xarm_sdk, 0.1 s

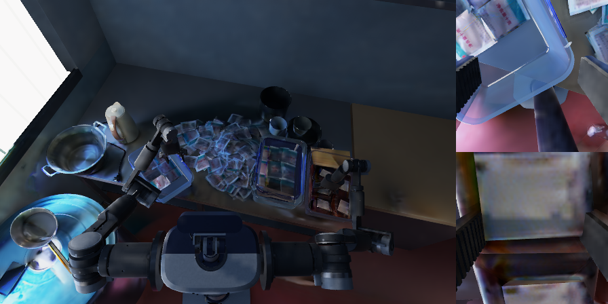R 404 -586 81, 1 0 -100, -30 -95 -1, 63. L 525 209 229, -1 -5 -100, 12 -99 5, 73. Camera -128 -27 1410, 51 -3 -86, -1 -100 2
right.set_servo_cartesian([403.6, -586.2, 80.7, -179.6, -0.4, -17.6])
right.set_gripper_position(711)
left.set_servo_cartesian([524.6, 209.4, 228.8, 177.3, 1.1, 7.0])
left.set_gripper_position(826)

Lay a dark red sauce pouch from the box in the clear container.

right.set_servo_cartesian([403.6, -586.2, 80.7, -179.7, -0.4, -17.6])
right.set_gripper_position(517)
left.set_servo_cartesian([516.8, 186.4, 242.6, 177.5, 3.5, 23.9])
left.set_gripper_position(850)
